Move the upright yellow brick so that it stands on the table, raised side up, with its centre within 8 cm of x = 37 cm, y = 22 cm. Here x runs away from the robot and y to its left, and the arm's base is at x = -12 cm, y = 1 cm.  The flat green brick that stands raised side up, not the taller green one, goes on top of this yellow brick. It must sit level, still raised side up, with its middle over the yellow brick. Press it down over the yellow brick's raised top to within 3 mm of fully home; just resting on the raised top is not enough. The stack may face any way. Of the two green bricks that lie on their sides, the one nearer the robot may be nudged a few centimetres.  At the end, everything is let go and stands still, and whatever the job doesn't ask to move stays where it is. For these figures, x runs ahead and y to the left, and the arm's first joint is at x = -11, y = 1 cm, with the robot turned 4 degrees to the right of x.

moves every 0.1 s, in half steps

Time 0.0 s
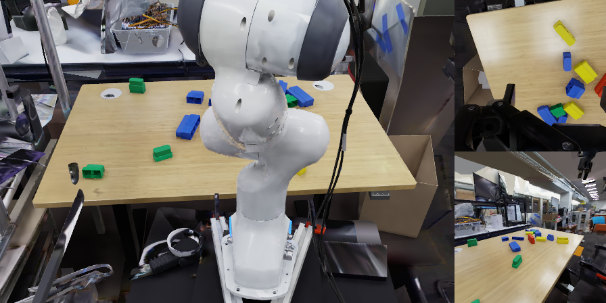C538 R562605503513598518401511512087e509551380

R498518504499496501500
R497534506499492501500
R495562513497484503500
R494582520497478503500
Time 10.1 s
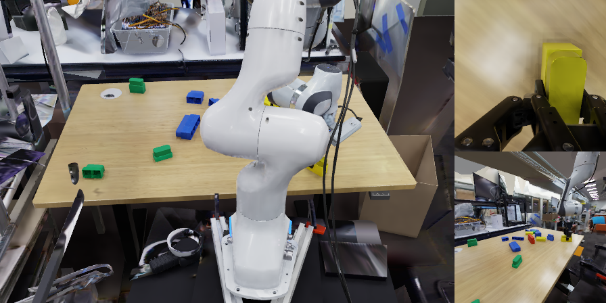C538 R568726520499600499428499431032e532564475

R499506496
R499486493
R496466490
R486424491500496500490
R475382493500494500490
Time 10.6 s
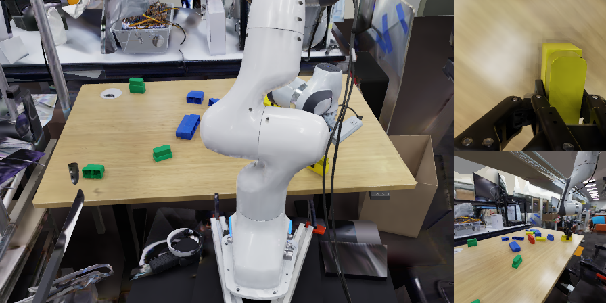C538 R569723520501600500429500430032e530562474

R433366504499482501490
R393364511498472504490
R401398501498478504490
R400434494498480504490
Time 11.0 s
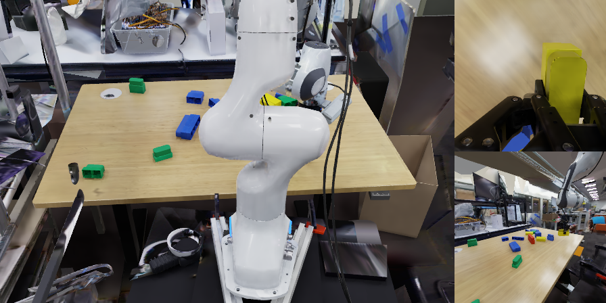C538 R559709525501600502439502421032e523553464

R408462489496478504490
R407476493494474503490
R425482495494480503490
R421482499496480501490
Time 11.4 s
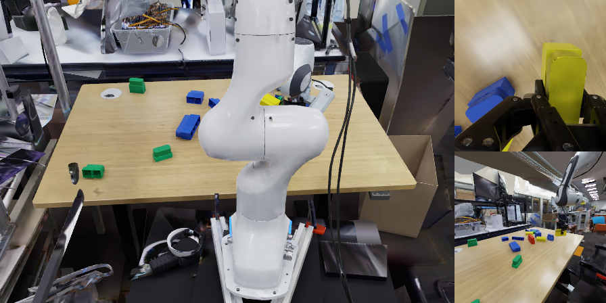C538 R547707526500600501450501414032e519551461

R415480502496478501490
R405478503496474501490
R422478501496480501490
R419478501496480501490
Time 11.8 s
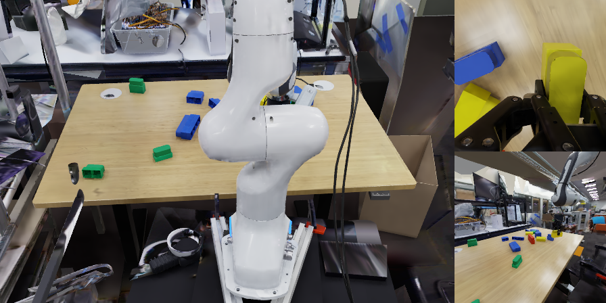C538 R535707529500600501462501408032e516551462

R419478501497476500490
R409476505497474500490
R426476503497480500490
R423476505497478500490
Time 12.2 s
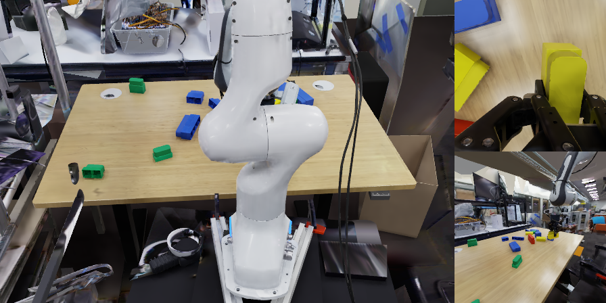C538 R523707531500600501475501403032e513551461

R423478508497476500490
R413478512497472500490
R430480507496478498490
R429482508496478498490
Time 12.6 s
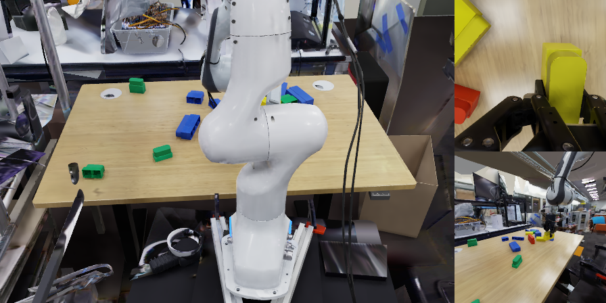C538 R511707533499600502487502401032e510551461

R427484510496476498490
R417486513494472497490
R435488509494476497490
R432492511494476497490
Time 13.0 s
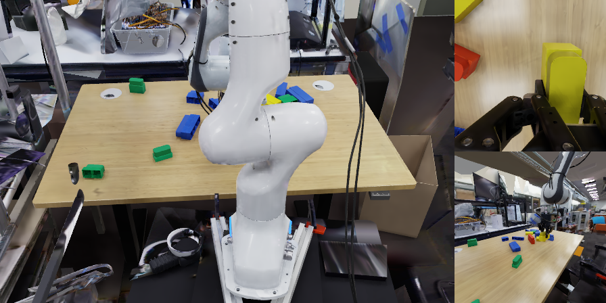C538 R499705535499600502500502400032e507552461

R430494513494474497490
R420496516494470497490
R437496512493476495490
R434498514493474495490
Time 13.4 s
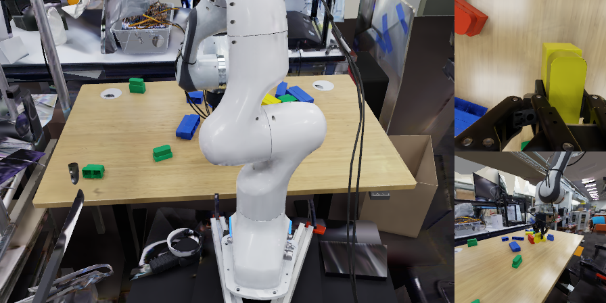C538 R487705538498600502513502401032e504553463

R431500514495472494490
R421502518496468496490
R421520518496468496490
R426538517495468494490
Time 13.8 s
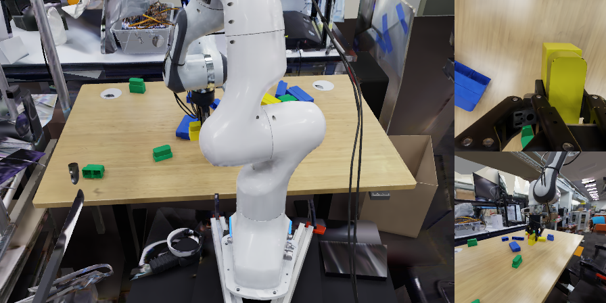C538 R476706540498600502525502403032e501555465

R454536512495478494490
R473546512495484494490
R485552511496488496490
R495538510497492494490
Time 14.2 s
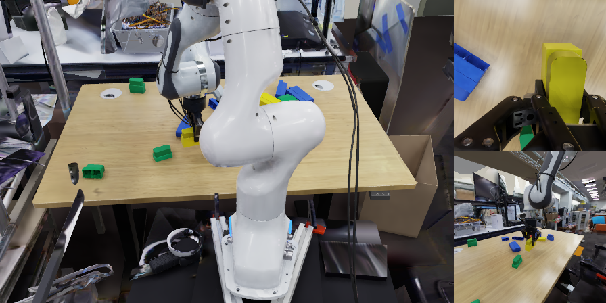C538 R469713540498600500534500406032e498560470

R498538510499494496490
R498536510502494496490
R498524510502496496490
R500524508
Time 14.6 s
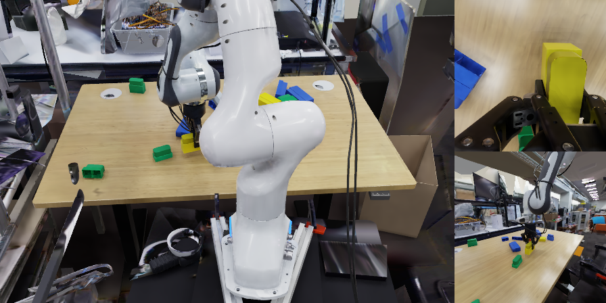C538 R469720541498600499535499406032e497564475

R501522507
R502520509
R504514507
R504514507
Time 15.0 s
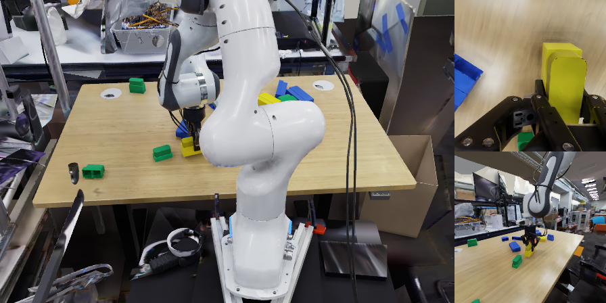C538 R469723541498600499535499406032e496567477

R504512507
R504514507
R504514507
R504512507
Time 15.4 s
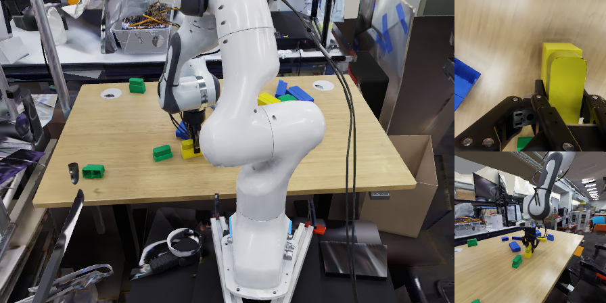C538 R468725541498600499535499407032e496568478

R504506507
R505504506
R505504506
R505504506
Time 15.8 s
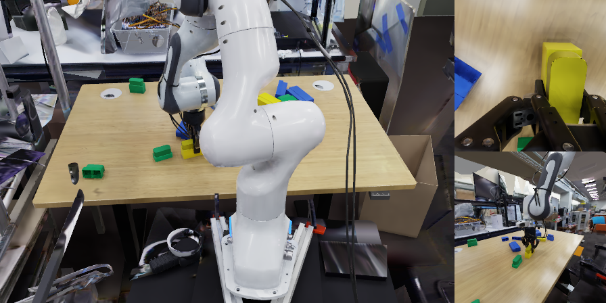C538 R468725541498600499536500407032e495568478

R505504506
R505504506
R506504503
R506504503
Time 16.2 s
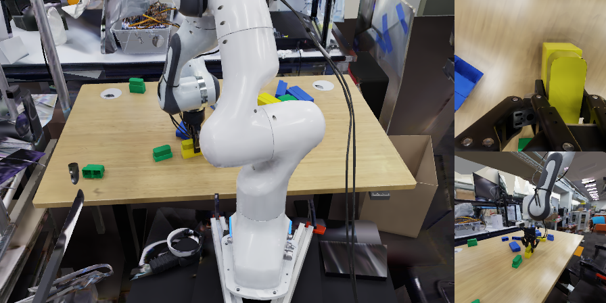C538 R468725541499600499537500407032e495569478

R504504502
R504504502
R504504502
R504504499
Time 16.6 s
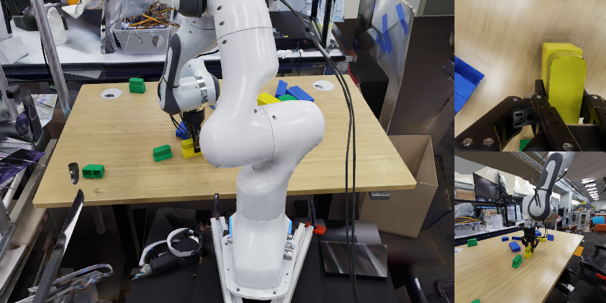C538 R469725542500600500536500407032e495569478

R504504499
R503504497
R503504497
R503504497
R503504497
R503504497
R501502499499500499514
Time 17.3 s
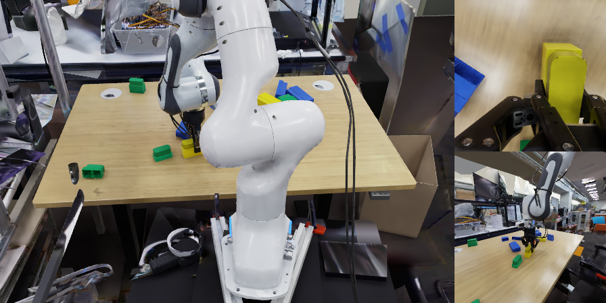C538 R469725542500600500536500407032e495569479

R500500500499500499513
R499500499497500500530
R499496499499500501523
R496490498499498501514
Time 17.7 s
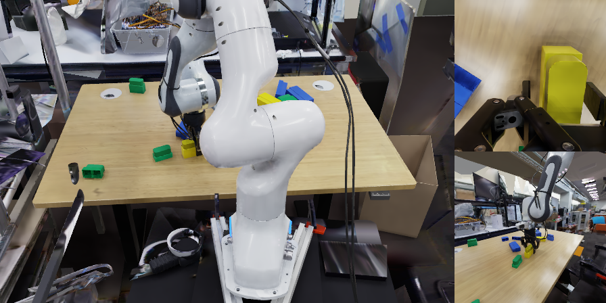C538 R469728542501600499536499407060e494570479

R494484500
R496482501
R496482501
R496482498
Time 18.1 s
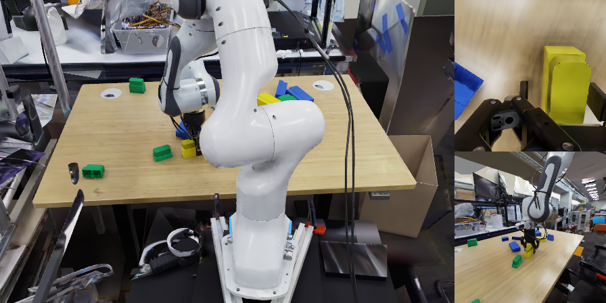C538 R469727543501600500536499407062e494570480

R497484494
R499484493
R500486492
R503490492
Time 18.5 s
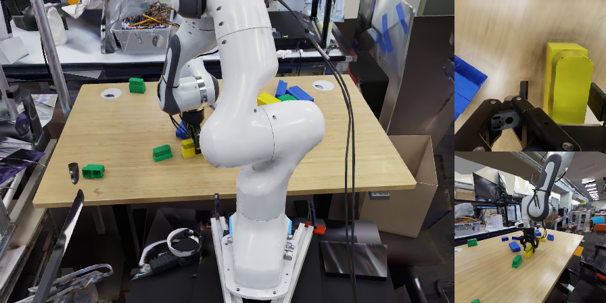C538 R468726543500600500536499407062e495569479

R506476489
R506464486
R492432486500498500510
R475406485500498500510
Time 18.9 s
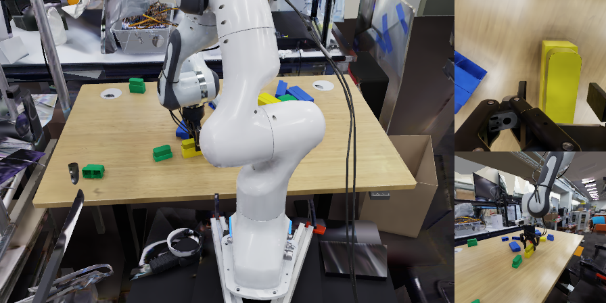C538 R468721542500600499537499407069e496566476

R448412482500496500510
R429430481500496500500
R419454480501496499500
R409482481501498499500
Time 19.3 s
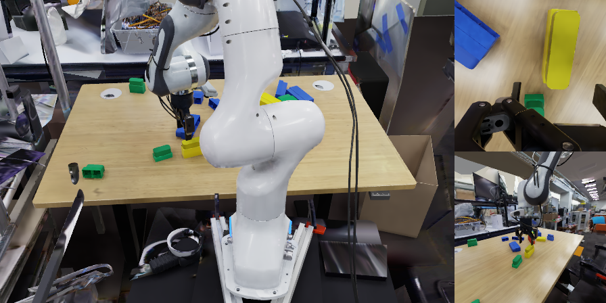C538 R458709540500600499541499409076e496559469

R406500483501498499500
R408510489501498499500
R431512498
R445530505
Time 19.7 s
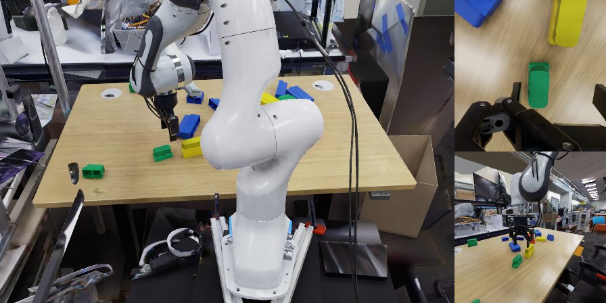C538 R448707536499600499544500410076e492559467

R457544510
R461552511500504497500
R464554511
R467548514
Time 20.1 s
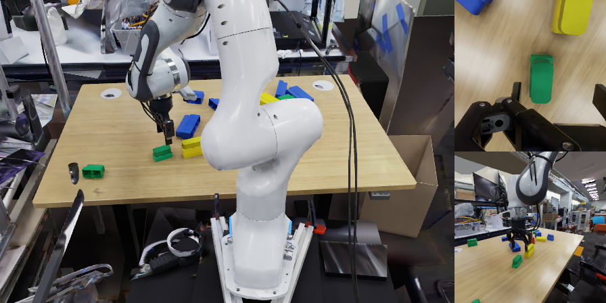C538 R444711535500600498545498411076e490562469

R472544514
R478540517
R481540518
R484540518
